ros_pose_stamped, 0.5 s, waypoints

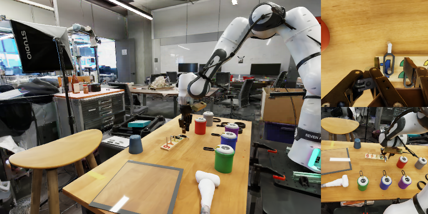R 564 -65 55, -2 0 -100, 12 99 -1, 37. Camera 251 832 426, 46 -86 -23, -88 -48 -1
pose: {position: {x: 0.5642, y: -0.0652, z: 0.0553}, orientation: {x: -0.062, y: -0.998, z: 0.002, w: 0.010}}
gripper: {position: 0.0365}

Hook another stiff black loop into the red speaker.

pose: {position: {x: 0.5712, y: -0.0656, z: 0.0326}, orientation: {x: -0.063, y: -0.998, z: 0.002, w: -0.001}}
gripper: {position: 0.0368}
